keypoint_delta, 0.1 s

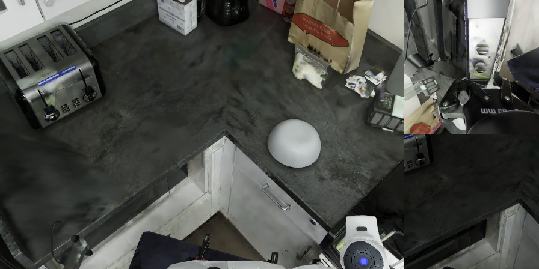R 424 1039 339, 39 86 32, -66 51 -55, 71. Camera 1112, 0 83 56, 100 0 0

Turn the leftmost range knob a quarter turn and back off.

R497500497496504498502499501
